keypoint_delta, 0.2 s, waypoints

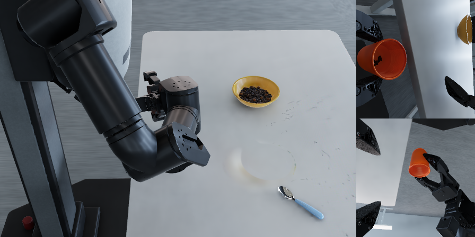R -90 864 1105, -29 55 79, -19 -84 51, 90. L -186 986 1157, 80 55 -25, -31 0 -95, 61. Camera 943, 0 66 76, 100 0 0

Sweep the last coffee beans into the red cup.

R514496468503504498502496503 L500463498513497535489499459
